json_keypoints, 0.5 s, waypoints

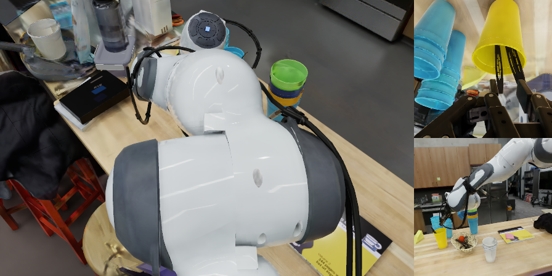R 563 -453 192, 54 -34 -77, 38 91 -13, 29. Camera -12 23 813, 46 -42 -78, -69 -73 -1
{"arm": {"points": [497.3, -412.7, 283.8, 553.2, -475.6, 194.8, 572.1, -430.5, 188.5]}}

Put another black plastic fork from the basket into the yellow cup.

{"arm": {"points": [505.1, -443.6, 273.0, 498.3, -468.7, 153.3, 526.7, -428.3, 153.4]}}
